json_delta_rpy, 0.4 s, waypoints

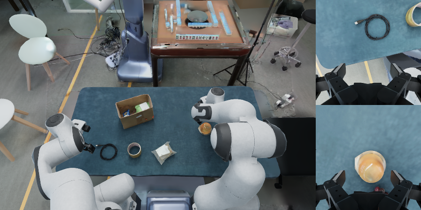R 498 -273 96, 0 -1 -100, 37 -93 1, 85. L 229 431 249, 0 1 -100, -22 -97 -1, 85. Camera -101 7 1182, 56 4 -83, 3 -100 -2

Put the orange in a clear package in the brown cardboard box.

{"right": {"position": {"x": -9.4, "y": -13.8, "z": -11.9}, "rotation": {"roll": 0.4, "pitch": 0.1, "yaw": -0.3}}, "left": {"position": {"x": 0.1, "y": 0.1, "z": -0.1}, "rotation": {"roll": 0.0, "pitch": -0.1, "yaw": 0.0}, "grip": 1.00}}
